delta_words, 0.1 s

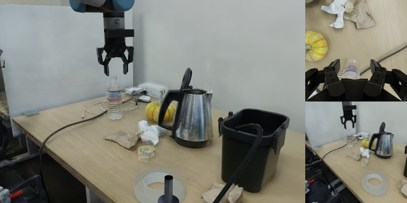R -137 192 976, 0 100 0, -91 0 -42, 60. Camera 416, 0 30 95, 100 0 0

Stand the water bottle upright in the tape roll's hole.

R left 19 away 67 cw 3 open 1
